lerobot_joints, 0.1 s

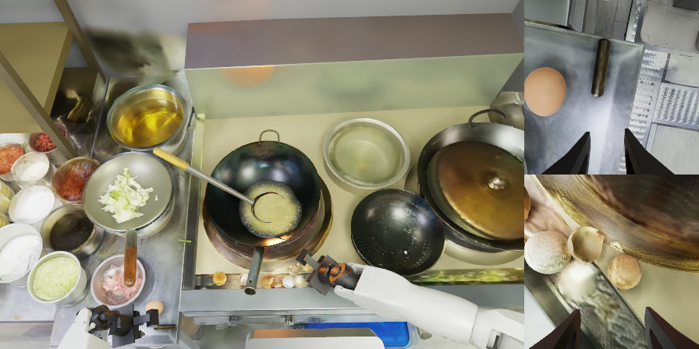R joints -41 -51 81 110 -58 -47 -16, 464 -79 56, 34 31 -89, 80 -59 10, 50. L joints -41 48 22 -118 -21 15 79, 286 436 108, 5 -27 -96, -98 -18 0, 28. Camera 73 54 1372, 50 2 -87, 0 -100 -2
{"right_j1.pos": -41.1, "right_j2.pos": -51.0, "right_j3.pos": 81.1, "right_j4.pos": 110.3, "right_j5.pos": -58.5, "right_j6.pos": -46.5, "right_j7.pos": -15.6, "right_grip.pos": 55, "left_j1.pos": -41.1, "left_j2.pos": 48.2, "left_j3.pos": 22.5, "left_j4.pos": -118.2, "left_j5.pos": -21.5, "left_j6.pos": 14.6, "left_j7.pos": 78.6, "left_grip.pos": 31}

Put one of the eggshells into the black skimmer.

{"right_j1.pos": -41.3, "right_j2.pos": -51.2, "right_j3.pos": 80.7, "right_j4.pos": 110.5, "right_j5.pos": -58.2, "right_j6.pos": -46.4, "right_j7.pos": -15.7, "right_grip.pos": 56, "left_j1.pos": -41.1, "left_j2.pos": 48.2, "left_j3.pos": 22.5, "left_j4.pos": -118.2, "left_j5.pos": -21.5, "left_j6.pos": 14.6, "left_j7.pos": 78.6, "left_grip.pos": 31}
